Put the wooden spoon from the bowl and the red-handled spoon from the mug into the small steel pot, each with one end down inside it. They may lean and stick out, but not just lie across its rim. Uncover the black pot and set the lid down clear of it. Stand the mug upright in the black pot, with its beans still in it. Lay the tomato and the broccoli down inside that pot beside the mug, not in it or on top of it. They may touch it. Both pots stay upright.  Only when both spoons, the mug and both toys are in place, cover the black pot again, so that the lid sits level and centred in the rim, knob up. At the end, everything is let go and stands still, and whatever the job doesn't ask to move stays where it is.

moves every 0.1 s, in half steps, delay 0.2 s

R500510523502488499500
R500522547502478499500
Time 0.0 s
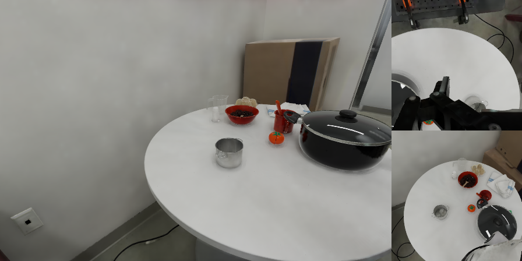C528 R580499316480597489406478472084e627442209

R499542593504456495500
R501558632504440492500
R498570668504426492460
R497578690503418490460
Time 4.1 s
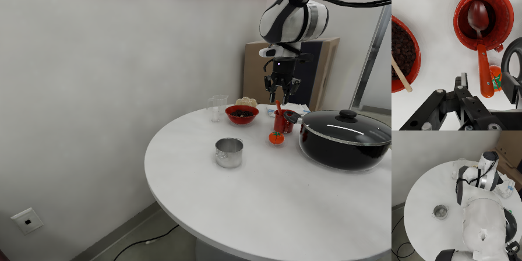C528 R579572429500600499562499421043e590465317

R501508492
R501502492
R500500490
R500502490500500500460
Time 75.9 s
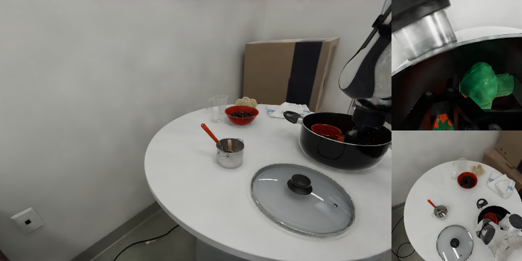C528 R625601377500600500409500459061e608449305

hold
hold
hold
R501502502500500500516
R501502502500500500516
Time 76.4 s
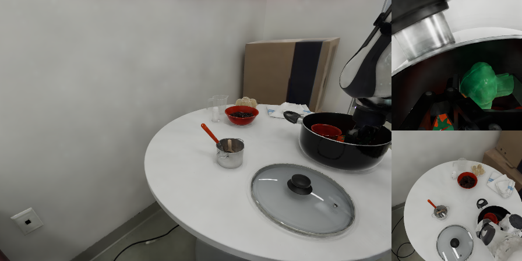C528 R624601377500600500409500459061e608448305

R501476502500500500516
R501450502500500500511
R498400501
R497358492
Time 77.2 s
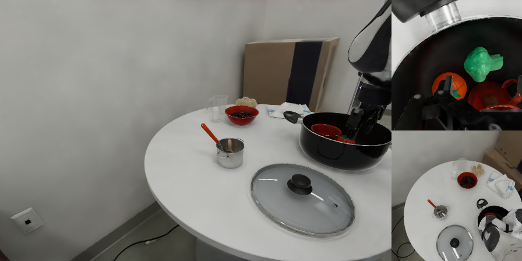C528 R623583379499600502409500458077e608440293

R334454381495504496500
R328482376495504496500
R330502379495504496500
R335512386498504497500
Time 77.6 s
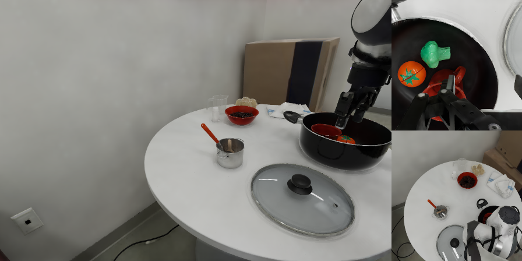C528 R601569368498600502410499457072e606432275

R350524402499506496500
R363532417502506496500
R401542441502506496500
R435548463502506496500
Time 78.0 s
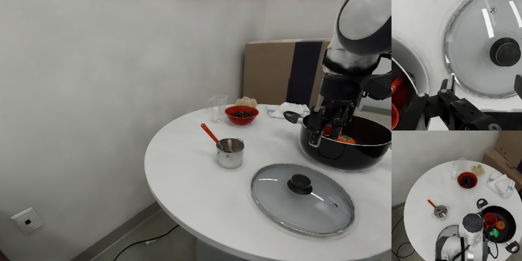C528 R572573349498600499410498457072e603430268

R468540487502506496500
R488528501502506496500
R493518508
R494510509
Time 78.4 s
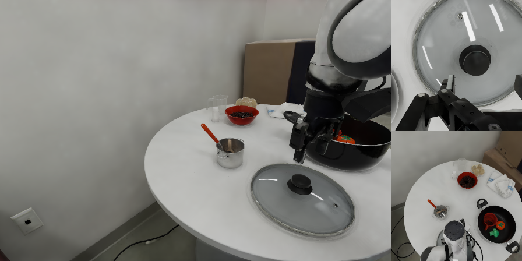C528 R565577343498600500410498457072e600430268

R494506509
R496506508
R495506506
R495506506
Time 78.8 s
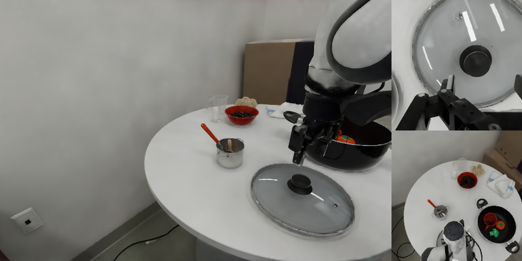C528 R564578343499600500409499458072e600430269

R496504508
R499502508
R500500507
hold
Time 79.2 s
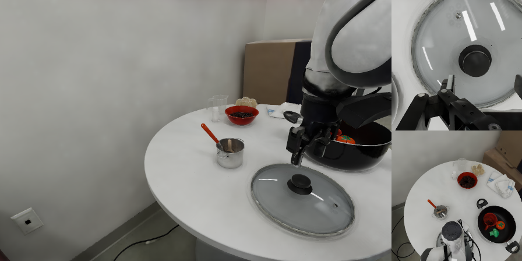C528 R564579344500600501409500459072e599430270

hold
hold
hold
hold
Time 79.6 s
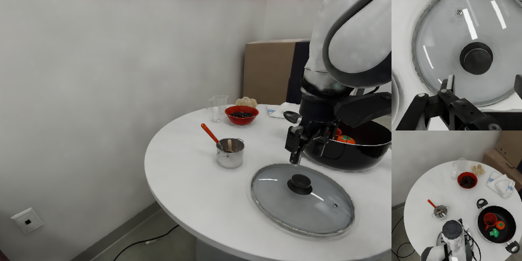C528 R564579344500600501409500459072e598431272

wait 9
R502524496
R504548495
R505572496
R503588500
R501586502
R501576504
R499558508
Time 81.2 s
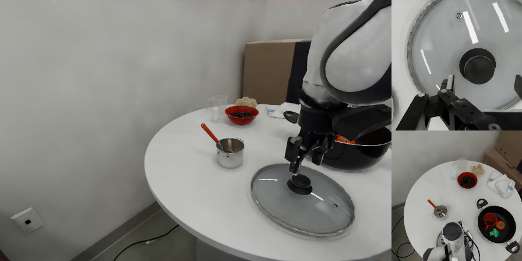C528 R564586343500600500409500459072e596433277

R498544511
R496526515
R496516515
R497510512
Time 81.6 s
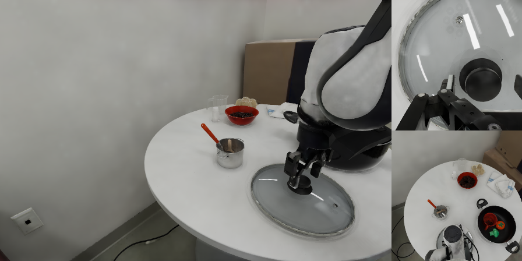C528 R565594342501600499409500459072e593436284

R497508512
R498508511
R499508508
R499506506501500502460
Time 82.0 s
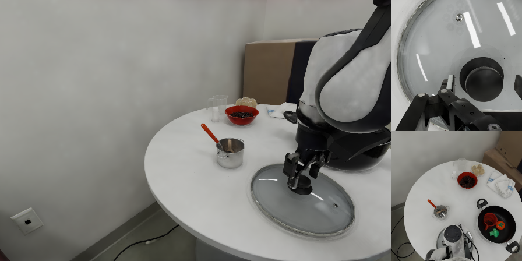C528 R564595343500600499409500459072e592437285

R500504503500500500460
R498502501500500500460
R500500500500500500460
R500498500500500500460
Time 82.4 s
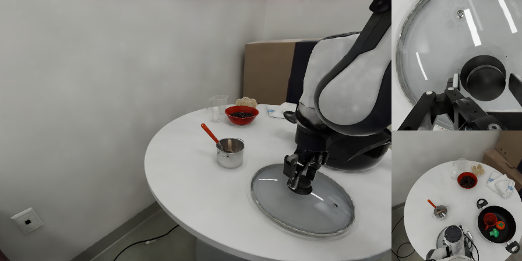C528 R564596344500600500409500459051e591438287

R500498500500500500460
R500498500500500500460
R500476500500500500460
R500452500
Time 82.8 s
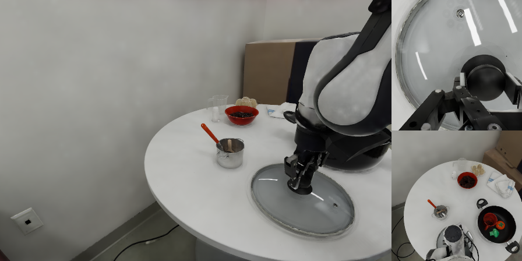C528 R564596344500600500409500459046e592438286

R502408499
R502362499
R516320508
R531292515
R565310537
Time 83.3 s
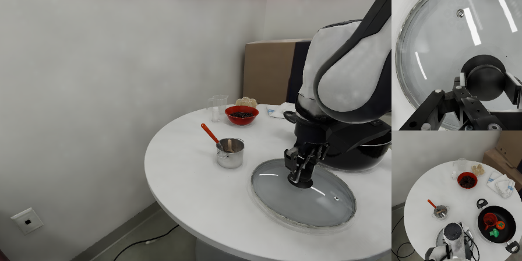C528 R564589345501600500409500459046e594435281

R595338554
R625390574
R640430590
R644456602496494501490
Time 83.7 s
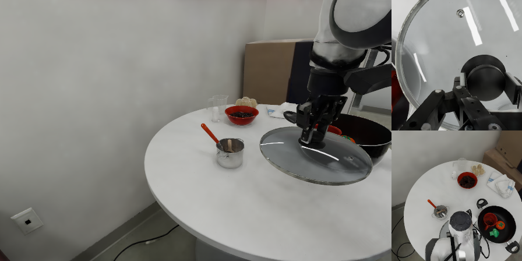C528 R572565353500600502408501461046e604429265

R641468609496494501490
R636478618496494501490
R631484622494494502490
R615494614494494502490
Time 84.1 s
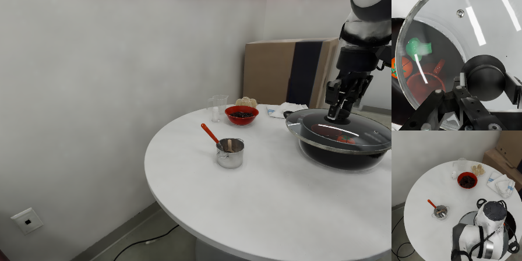C528 R599559370501600503408502461046e607430269

R600504608494494505490
R567516583494494505490
R540526560495494506490
R512518536495494506490
